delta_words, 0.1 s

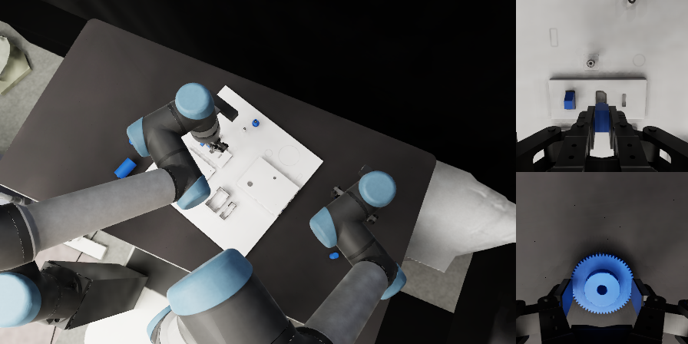R 254 1098 167, 0 100 0, 77 0 -64, 52. L -130 1050 345, 0 100 0, 77 -1 -64, 12. Camera 1130, 0 97 24, 100 0 0

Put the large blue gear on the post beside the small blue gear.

R close 40 L left 1 down 9 tipaway 0 close 12
